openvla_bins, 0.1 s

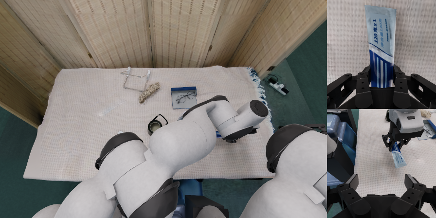R 552 144 611, -71 23 66, 9 -91 41, 85. L 329 136 805, 0 43 90, 11 90 -42, 33. Camera 861, -1 -41 -91

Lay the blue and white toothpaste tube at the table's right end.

128 128 128 128 128 128 254 128 129 131 128 128 128 0
